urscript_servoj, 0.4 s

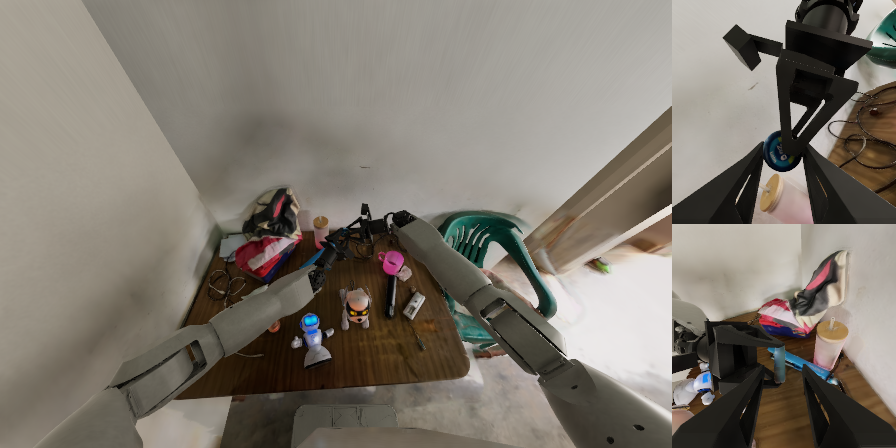R joints -38 -24 42 64 -27 -14 62, 685 1 261, 7 93 -35, 97 -14 -18, 45. L joints 32 34 -65 -82 -8 -6 -30, 675 20 261, 84 -52 17, -22 -59 -78, 44. Torso joints -205. Base. Camera 158 58 865, 69 -1 -73, 0 -100 1
servoj([-0.6680, -0.4165, 0.7411, 1.1244, -0.4779, -0.2444, 1.0834]) # right
rq_move(126) # right
servoj([0.5506, 0.5955, -1.1413, -1.4396, -0.1312, -0.1110, -0.5197]) # left
rq_move(131) # left
set_torso([-0.205])
set_base([0.000, 0.000, 0.0000])

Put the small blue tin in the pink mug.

servoj([-0.6680, -0.4157, 0.7412, 1.1245, -0.4786, -0.2442, 1.0840]) # right
rq_move(254) # right
rq_move(164) # left
set_base([0.000, 0.000, -0.0001])
